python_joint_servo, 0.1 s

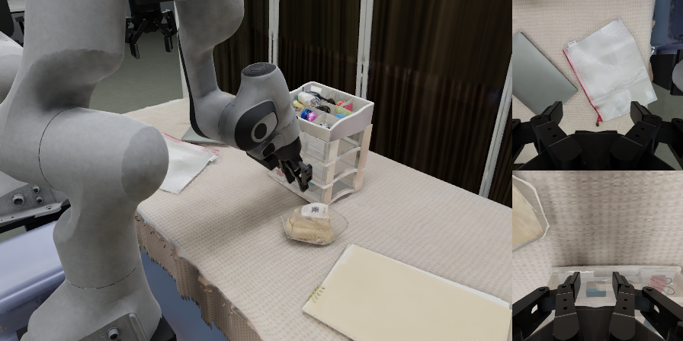R joints 32 20 -16 -149 9 188 145, 506 -147 52, 37 0 -93, 2 100 1, 41. L joints 1 -41 0 -152 0 114 45, 341 253 319, 4 0 -100, -100 -1 -4, 85. Camera -93 -754 573, 53 68 -50, 79 -61 0
right.servo_j([0.561, 0.341, -0.282, -2.597, 0.162, 3.289, 2.523])
right.gripper.move(0.041)
left.servo_j([0.010, -0.711, 0.000, -2.657, 0.000, 1.982, 0.785])
left.gripper.move(0.085)

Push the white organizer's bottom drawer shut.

right.servo_j([0.583, 0.325, -0.296, -2.621, 0.172, 3.296, 2.520])
